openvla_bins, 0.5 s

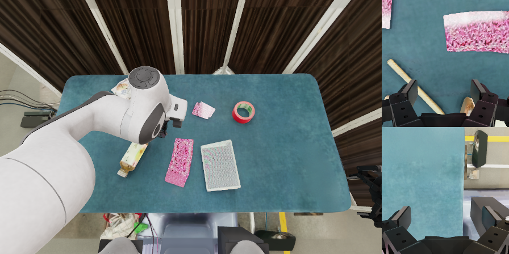R 464 192 509, 1 36 93, -2 93 -36, 85. L -96 -10 715, 2 31 95, -17 94 -30, 64. Camera 846, 0 -35 -94

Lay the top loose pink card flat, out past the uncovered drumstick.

156 137 124 128 128 128 255 165 105 165 131 131 136 192
